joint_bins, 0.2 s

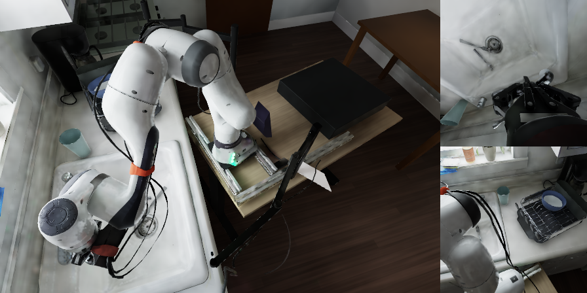R joints 5 18 17 -113 -26 135 81, 609 196 135, 21 -16 -96, 65 76 1, 0. Camera 336 534 922, -28 -49 -82, -87 49 0

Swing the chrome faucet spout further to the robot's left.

130 128 126 128 129 128 127 1
